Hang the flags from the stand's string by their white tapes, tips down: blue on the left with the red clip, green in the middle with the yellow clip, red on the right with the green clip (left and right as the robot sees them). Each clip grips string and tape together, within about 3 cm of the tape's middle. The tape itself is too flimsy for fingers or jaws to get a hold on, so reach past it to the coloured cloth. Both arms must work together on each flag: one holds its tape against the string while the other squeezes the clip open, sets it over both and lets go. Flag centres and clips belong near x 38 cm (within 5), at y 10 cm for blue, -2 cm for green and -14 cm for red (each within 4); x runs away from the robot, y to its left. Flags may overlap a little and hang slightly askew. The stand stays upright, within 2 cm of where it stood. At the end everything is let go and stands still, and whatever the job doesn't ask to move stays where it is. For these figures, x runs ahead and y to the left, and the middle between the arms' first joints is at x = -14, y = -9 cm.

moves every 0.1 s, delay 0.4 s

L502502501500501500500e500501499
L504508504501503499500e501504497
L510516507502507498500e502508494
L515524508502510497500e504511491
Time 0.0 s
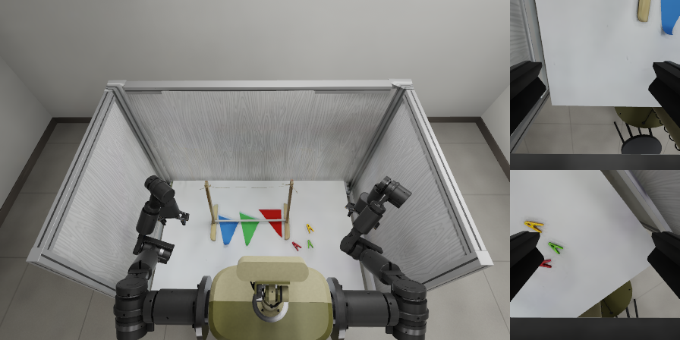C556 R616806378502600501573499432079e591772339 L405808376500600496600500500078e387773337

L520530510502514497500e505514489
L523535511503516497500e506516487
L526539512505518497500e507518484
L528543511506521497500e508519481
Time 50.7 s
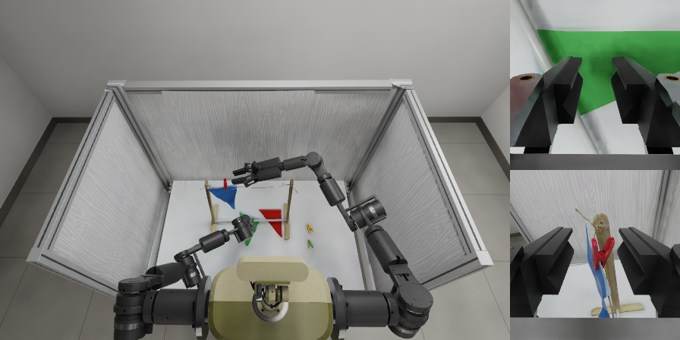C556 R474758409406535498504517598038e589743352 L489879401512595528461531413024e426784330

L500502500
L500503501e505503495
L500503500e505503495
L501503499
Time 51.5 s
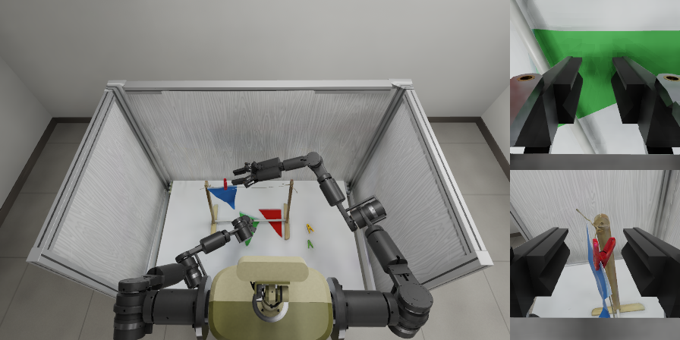C556 R474758408406535498504517599044e589743352 L489881401512595528462531413024e428785329

L500502501
L500502500
L500502500
L500503500
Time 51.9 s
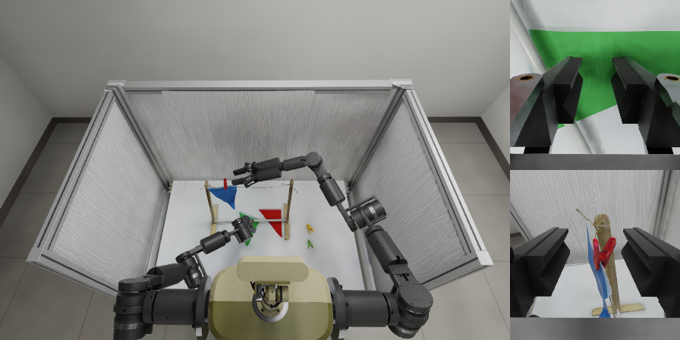C556 R474758408406535498504517599044e589743352 L489882401512595528461531413024e428785329

L500503500
L500500500
L500500500
hold
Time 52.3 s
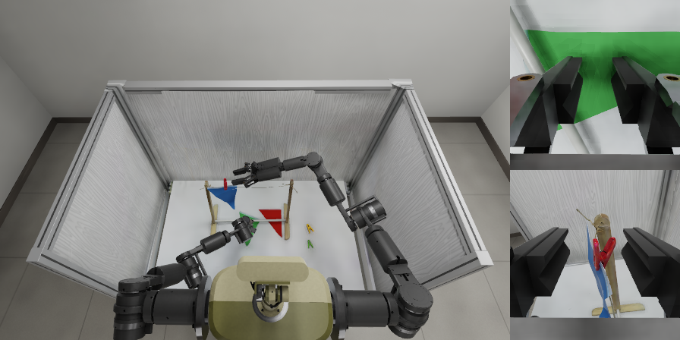C556 R474758408406535498504517599044e589743352 L489883401512595529461531413024e428785329

hold
L499500494
L497500488
L496502485
L496502486
L497502486
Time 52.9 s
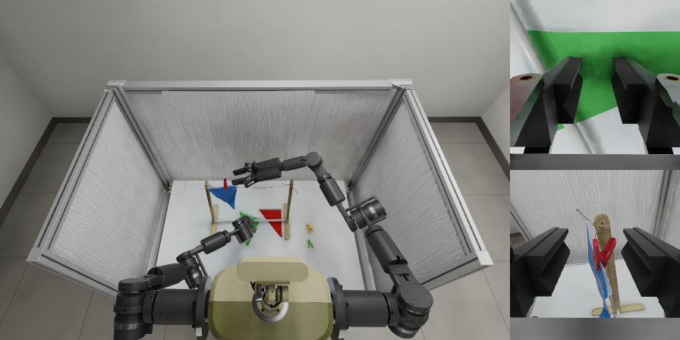C556 R474758408406535498504517599044e589743352 L489883401513595529461532413024e428785328

L497501486
L497501485e497511484
L496501485e498511482
L497501485
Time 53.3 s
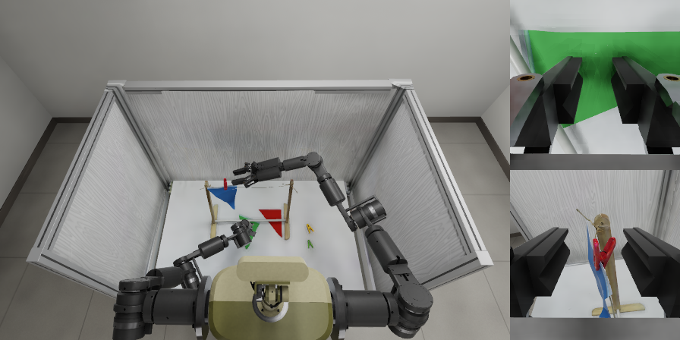C556 R474758408406535498504517599044e589743352 L488883395513595529461532413024e425789323

L497501485
L496501485
L496501485
L496502485
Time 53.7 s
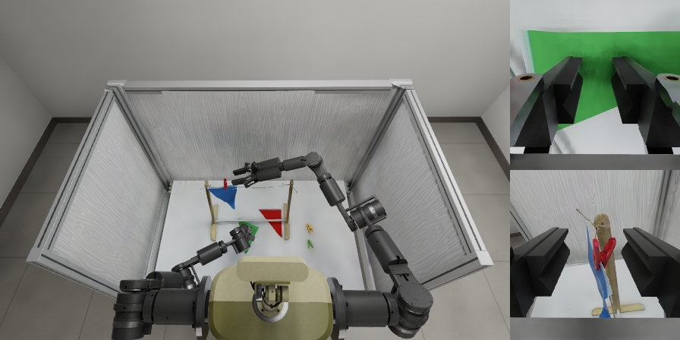C556 R474758408406535498504517599044e589743352 L487883389513595529461532413024e423793318

L497501486e499508483
L497501486e501508482
L497501485
L497501485
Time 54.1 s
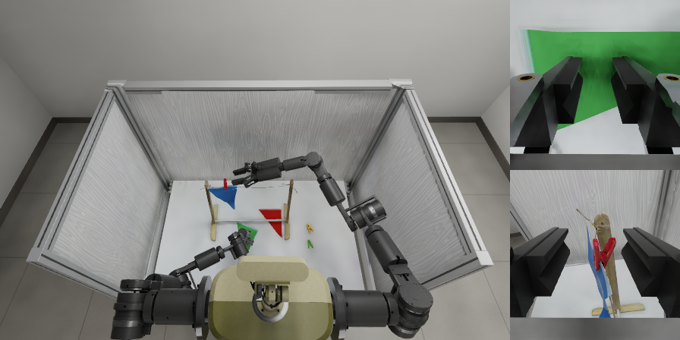C556 R474758408406535498504517599044e589743352 L485883384513595529461532413024e420796313

L496501485
L497501485
L497501485
L497501485e501505481
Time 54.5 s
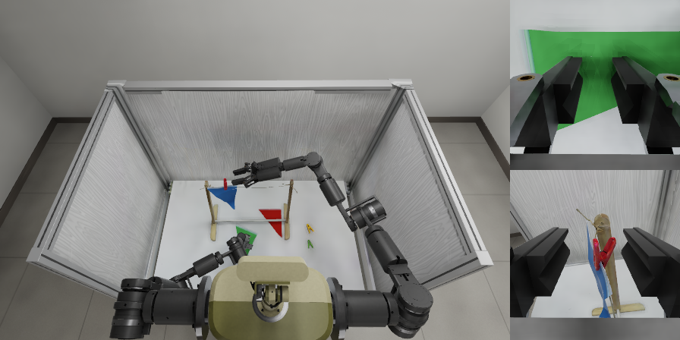C556 R474758408406535498504517599044e589743352 L484883378513595529461532413024e419798307

L496501485e502505480
L497502485
L497501485
L497500485
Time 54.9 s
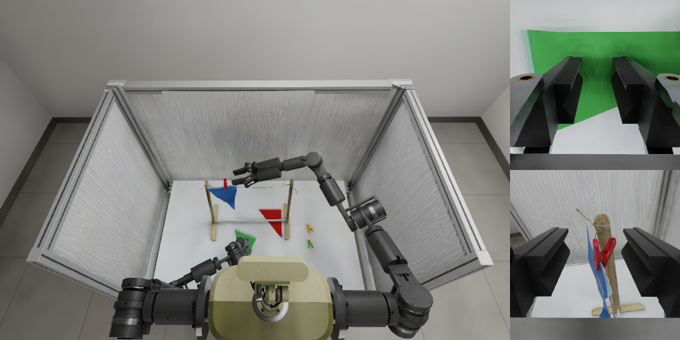C556 R474758408406535498504517599044e589743352 L483883372513595530461532414024e417800302

L497501485
L497501485e502503481
L496501485e503503479
L496502484
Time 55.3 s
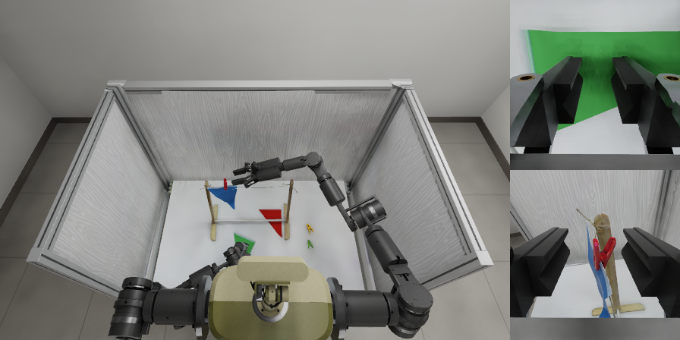C556 R474758408406535498504517599044e589743352 L482883366513595529462532413024e417802295

L497501485
L497501485
L497501485
L496493496e504501490
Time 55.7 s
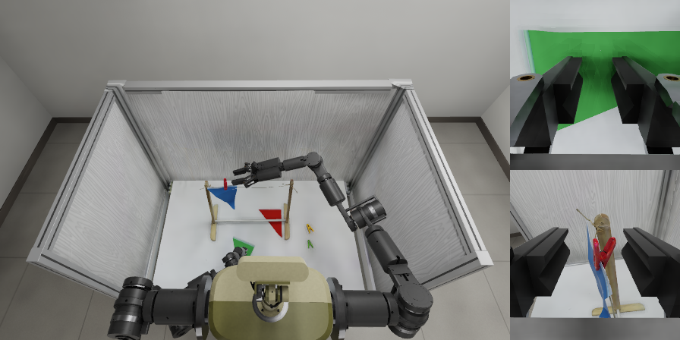C556 R474758408406535498504517599044e589743352 L481883360513595530462532413024e416803288

L496486506e507500497
L493482519494499502500
L489480528489500504500
L490477534488500505500
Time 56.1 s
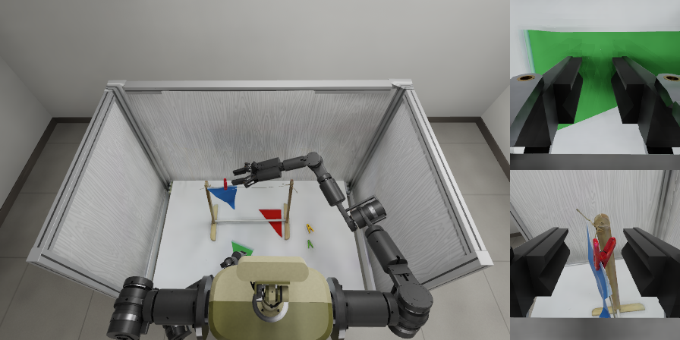C556 R474758408406535498504517599044e589743352 L479883355512595528461531413024e416803287

L490478534487500505500
L490477535487500505500e508471570
L490477534488499505500e505464570
L493486521494500503500
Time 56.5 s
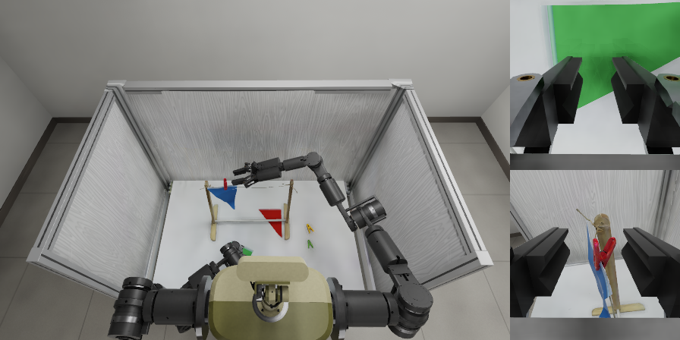C556 R474758408406535498504517599044e589743352 L475875365507599516460517410024e421799300

L500495507
L501501500
hold
hold
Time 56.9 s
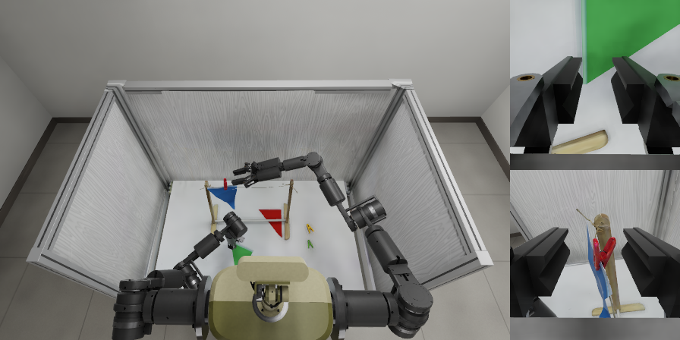C556 R474758408406535498504517599044e589743352 L471867377501600501460501408024e425790321

hold
hold
hold
hold
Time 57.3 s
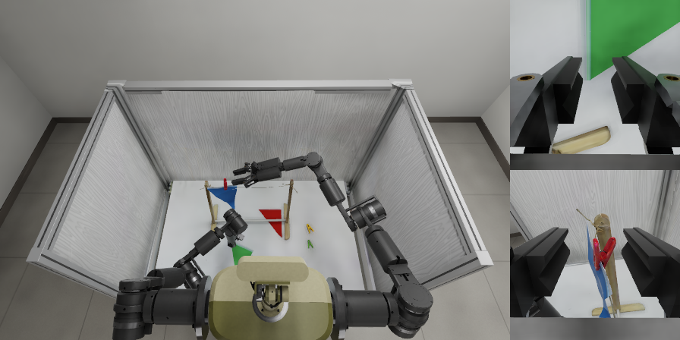C556 R474758408406535498504517599044e589743352 L471867377500600500460500409024e426789323

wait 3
L501509501e500500501
L501530504500501500500e500498503
L499545505e499497505
L497537504500501500500e500497504
L498516502e500498502
L500503501
hold
hold
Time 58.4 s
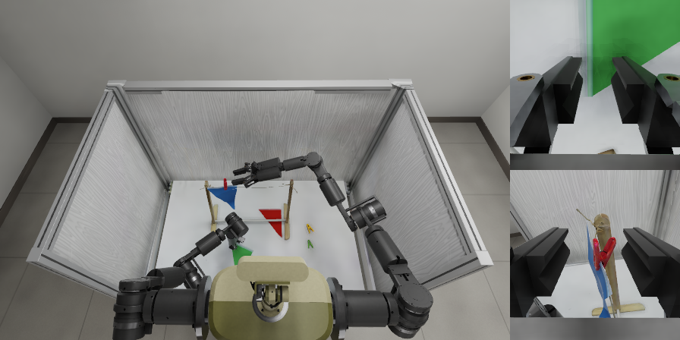C556 R474758408406535498504517599044e589743352 L470882378500600500458500409024e426788324

hold
hold
hold
L500502500
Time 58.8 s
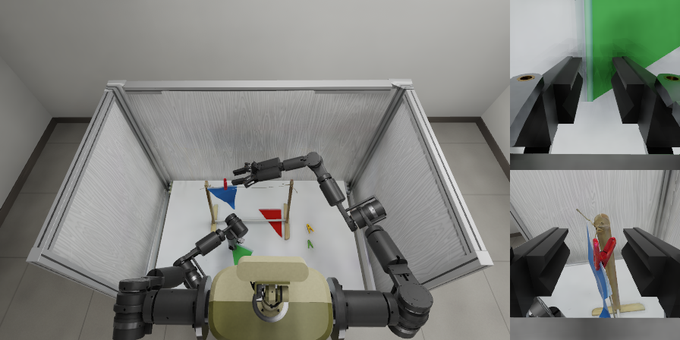C556 R474758408406535498504517599044e589743352 L470883378500600500458500409024e425788325

L500502501
L500502501e494495509
L500502502e493494510
L499502502
L500502502
L500502501
hold
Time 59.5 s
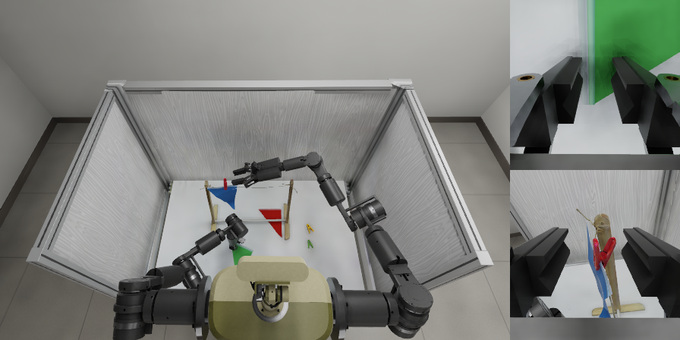C556 R474758408406535498504517599044e589743352 L471884378500600500458500409024e424787326

L500501500e497497506
L500502500e496496506
L499502501
L500503500
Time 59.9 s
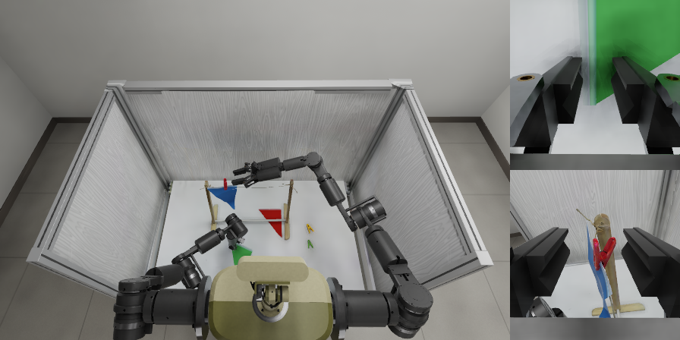C556 R474758408406535498504517599044e589743352 L471884379500600500458500409024e424787327

L500503500
L500500500
L500500500
hold
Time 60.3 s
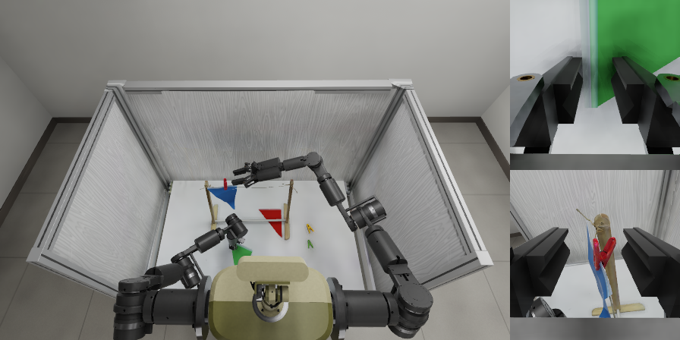C556 R474758408406535498504517599044e589743352 L471885379500600500458500409024e423786328

hold
hold
L500500500500500500476
L500500500500500500476
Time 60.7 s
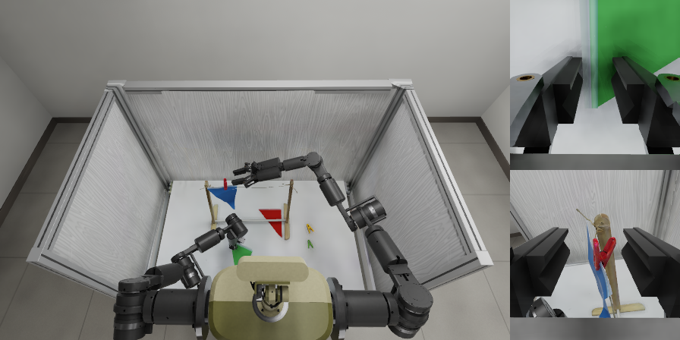C556 R474758408406535498504517599044e589743352 L471885379500600500458500409025e423786329

L500499500500500500485
L500500499500500500493
L500500500500500500492
L500500500500500500492
hold
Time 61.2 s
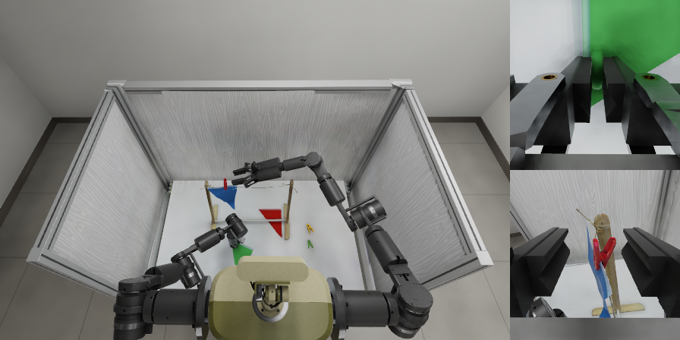C556 R474758408406535498504517599044e589743352 L471885380501600500458501409008e423786329

hold
hold
hold
R501500500e501501500
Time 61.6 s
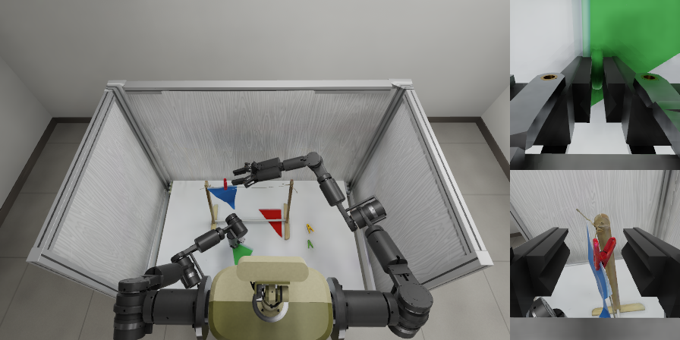C556 R474758408406535498504517599044e589743352 L471885380501600501457501410008e423786329

R503502501498502500500e502503499
R505503503495504499500e504507499
R508505505493505499500e505509498
R512506507492507499500e507512497
R515508509490509499500e509517496
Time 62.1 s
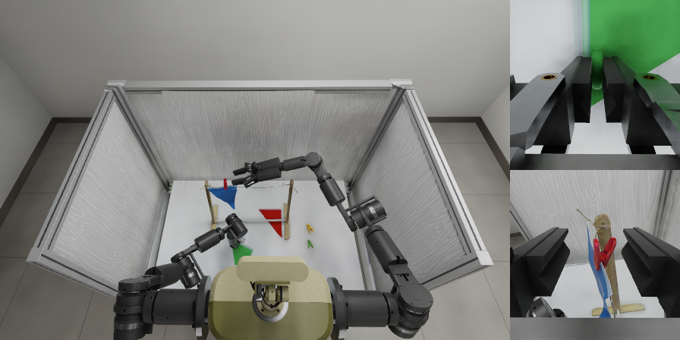C556 R474758408406535498504518598044e590745352 L471885380501600501457501409008e423786329

R518509511489510499500e510518495
R521510513488512499500e512519494
R525511515487514499500e513521493
R528513517487515499500e514522491
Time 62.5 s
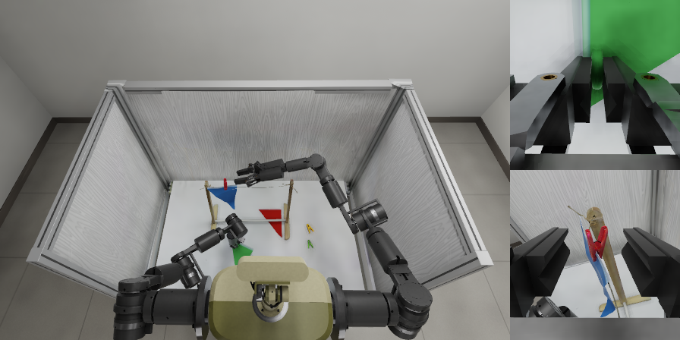C556 R479760411407537503515531594044e593749351 L471885380501600501457501409008e423786329

R531513518488516500500e514523490
R534514519488518500500e515523489
R537514519487518500500e515522488
R539513519488518501500e514520488
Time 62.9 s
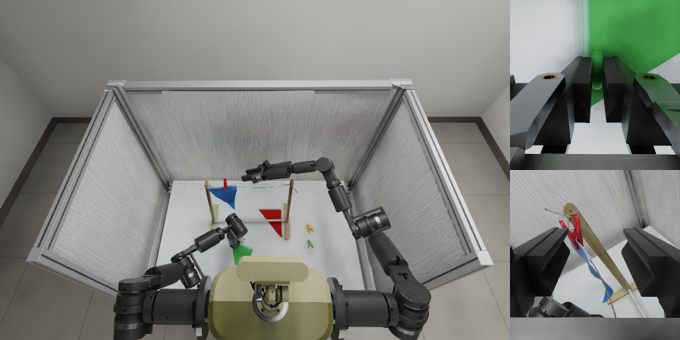C556 R489764417409539514533548581044e598758348 L471885380501600501457501410008e423786329

R539513519489518501500e514520487
R538512517491518502500e513518487
R537510515492517502500e512517487
R535509513493515502500e511514489
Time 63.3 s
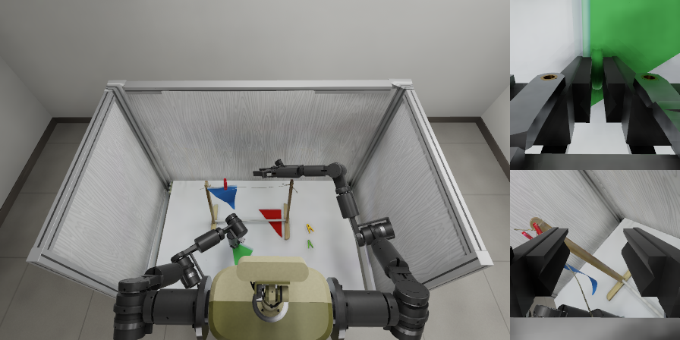C556 R504769425414542530551563559044e603766343 L471885380501600501457501410008e423786329

R530507511494513502500e509511491
R525506508495511501500e507509492
R519504505497508501500e505506494
R511502503499505501500e504504496
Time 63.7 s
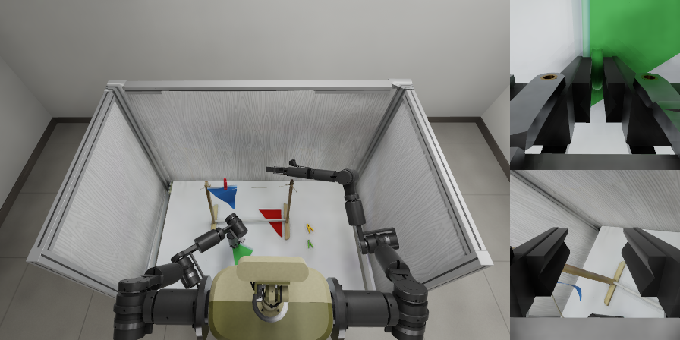C556 R519773431422544545561571536044e608773338 L471885380501600501457501410008e423786329

R504502501e502501499
hold
hold
hold
